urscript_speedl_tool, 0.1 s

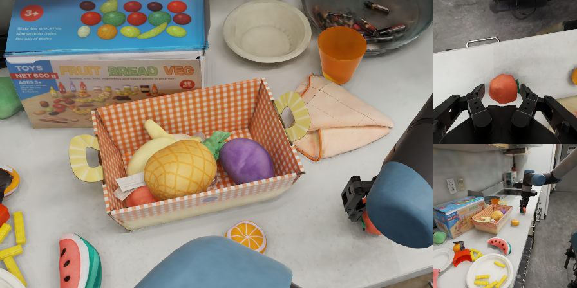R 229 737 393, -11 99 8, -99 -10 -11, 68. Camera 775, 0 82 57, 100 0 0

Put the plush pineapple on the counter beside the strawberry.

speedl(in_tool([-0.011, 0.032, -0.120, 0.03, -0.01, 0.02]), a=5)
rq_move(50)
